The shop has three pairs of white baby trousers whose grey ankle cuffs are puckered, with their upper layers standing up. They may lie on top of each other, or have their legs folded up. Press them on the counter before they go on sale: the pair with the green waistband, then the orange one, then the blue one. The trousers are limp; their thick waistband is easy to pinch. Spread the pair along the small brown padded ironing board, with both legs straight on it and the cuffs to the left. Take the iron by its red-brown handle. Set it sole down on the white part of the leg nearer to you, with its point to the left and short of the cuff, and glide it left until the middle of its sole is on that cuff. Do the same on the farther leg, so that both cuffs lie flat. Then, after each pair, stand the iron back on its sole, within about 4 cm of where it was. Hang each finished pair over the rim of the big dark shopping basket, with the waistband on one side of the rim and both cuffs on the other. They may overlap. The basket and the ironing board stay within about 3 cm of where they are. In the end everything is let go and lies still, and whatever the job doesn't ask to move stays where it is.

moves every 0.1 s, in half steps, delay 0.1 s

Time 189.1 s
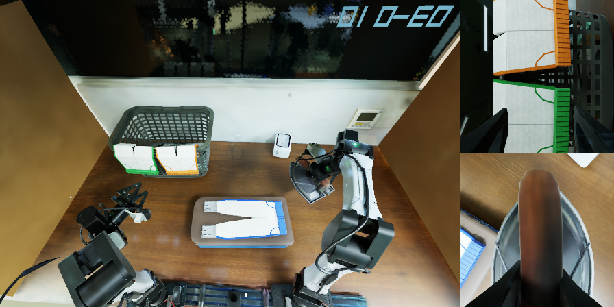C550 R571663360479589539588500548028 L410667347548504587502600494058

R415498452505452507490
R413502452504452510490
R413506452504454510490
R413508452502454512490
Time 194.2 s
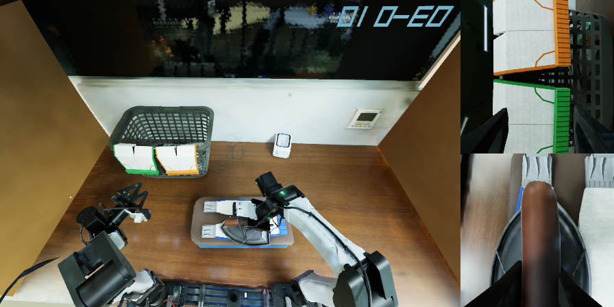C550 R505681316447585503504499600029 L410667347548504587502600494058

R475526496496500490490
R473526497494500489490
R478526500494502489490
R480526501496502489490
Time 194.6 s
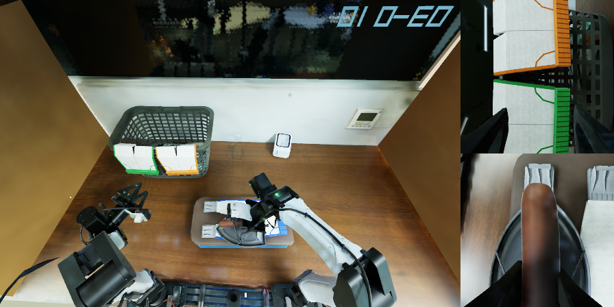C550 R499680315446584502503499600029 L410667347548504587502600494058

R482524501496504487490
R482524503496504487490
R482524503496504487490
R483524505498504486490
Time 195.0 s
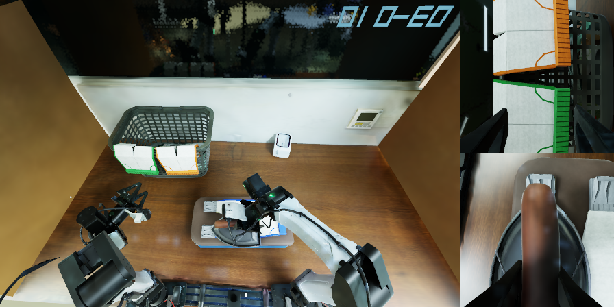C550 R495680315446584502503499600029 L410667347548504587502600494058

R474522504498504486490
R468522505498502486490
R460522505498502488490
R459520507498504488490
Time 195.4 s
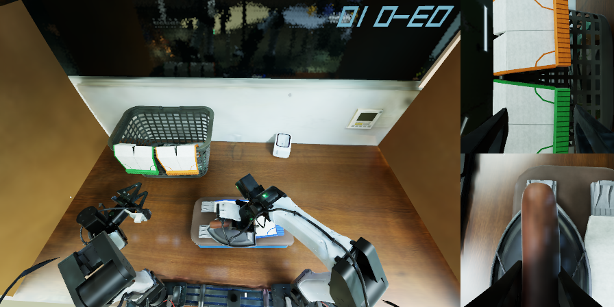C550 R490681315447585501502500600029 L410667347548504587502600494058

R459520507498506488490
R459520509500506488490
R459520509500506488490
R457518509502506487490
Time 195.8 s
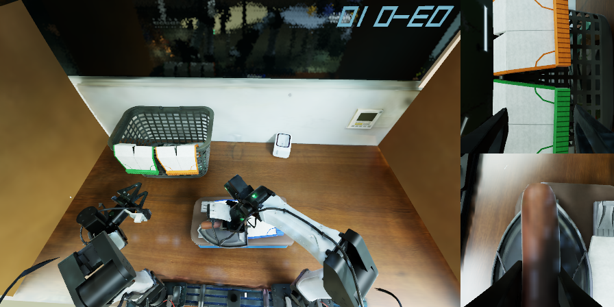C550 R482680314447585500501501600029 L410667347548504587502600494058

R457518511502506487490
R457518511502508487490
R458518513504508487490
R458516515504508487490
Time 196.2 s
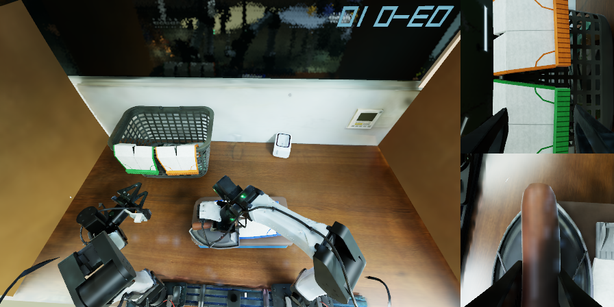C550 R474680314447585498500502600029 L410667347548504587502600494058

R458516515504508487490
R460516515506508487490
R468512516506508489490
R474510517506508489490
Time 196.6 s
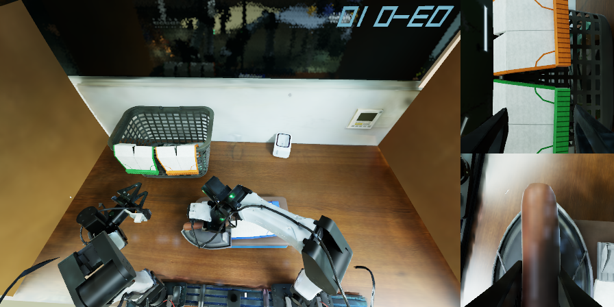C550 R467680314447585498500503600029 L410667347548504587502600494058

R494482521506508489490
R508452525508508490490
R528416532509508492490
R538382542514508498490
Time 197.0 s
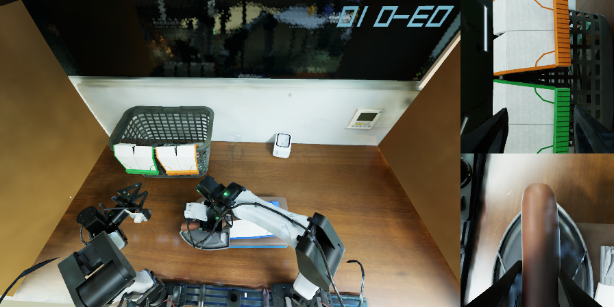C550 R468679311454589492501509600029 L410667347548504587502600494058

R540386564521506506490
R543404584527504514490
R560436587526502512490
R576456574523500506490
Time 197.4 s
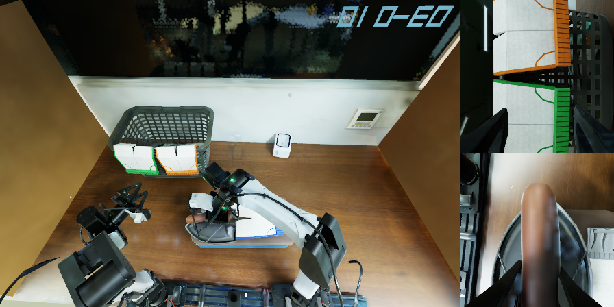C550 R473670318453588493504509599029 L410667347548504587502600494058

R580464565521498504490
R578466562519496507490
R577470556517496505490
R578474551515494505490
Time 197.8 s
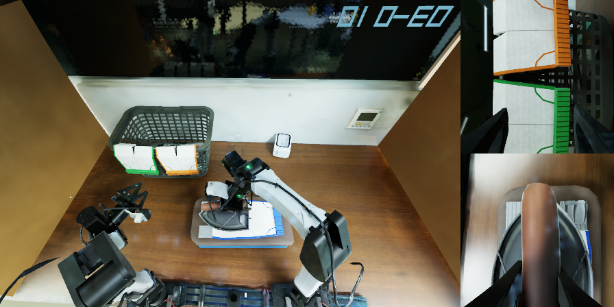C550 R485670328453588496506507600029 L410667347548504587502600494058

R576480550515494504490
R569484549515494504490
R549486538513494502490
R538496530511494502490
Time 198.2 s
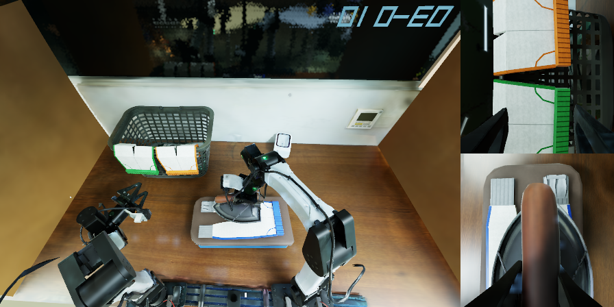C550 R497671335452588499506505600029 L410667347548504587502600494058

R530502521511494502490
R528504520509494503490
R529508515506496501490
R528514509
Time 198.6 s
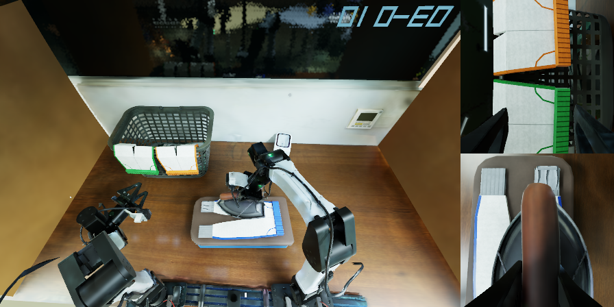C550 R501672339451587500504502600029 L410667347548504587502600494058

R525516506
R523514506
R521512506
R523512506
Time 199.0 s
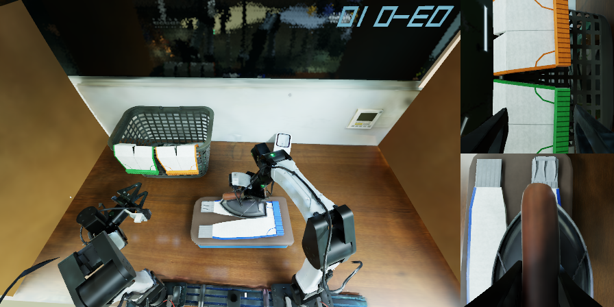C550 R503674340451587500503502600029 L410667347548504587502600494058

R523512504
R519508503
R514504500
R512500500
